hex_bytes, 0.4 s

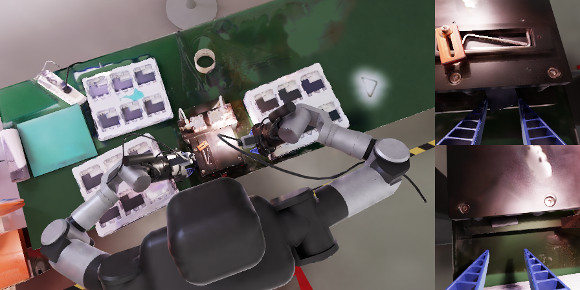R 125 1101 169, -46 88 -14, -27 1 96, 45. L -93 1123 102, 69 69 20, 28 0 -96, 42. Camera 1176, 0 99 15, 100 0 0

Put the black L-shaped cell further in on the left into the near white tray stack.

80080080080080080090C8087E88077428028D9BE3
